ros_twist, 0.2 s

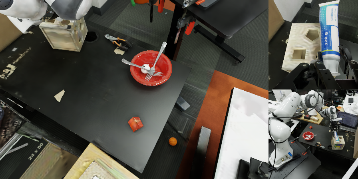R 610 -202 206, -42 -56 -71, -71 69 -12, 34. Camera 766 409 653, -30 -35 -89, -76 66 0

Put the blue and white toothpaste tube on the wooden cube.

twist: {linear: {x: 0.000, y: 0.000, z: -0.059}, angular: {x: -0.02, y: 0.01, z: 0.00}}
gripper: {position: 0.000}
